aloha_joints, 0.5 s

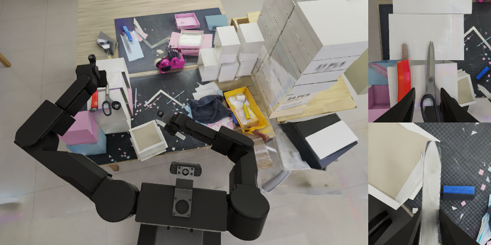R joints -54 6 76 -82 -52 -6 70, 438 112 159, 19 34 -92, 89 -45 2, 24. L joints 98 -62 -91 88 89 40 -78, 509 436 411, 33 8 -94, 25 -97 1, 34. Camera -84 -2 1266, 45 3 -89, 10 -99 2
[1.714, -1.091, -1.594, 1.544, 1.553, 0.705, -1.355, 0.34, -0.943, 0.111, 1.327, -1.428, -0.899, -0.113, 1.225, 0.24]

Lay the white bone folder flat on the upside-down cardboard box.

[1.714, -1.091, -1.594, 1.544, 1.553, 0.705, -1.355, 0.35, -1.022, -0.074, 1.412, -1.164, -0.961, 0.261, 1.135, 0.19]
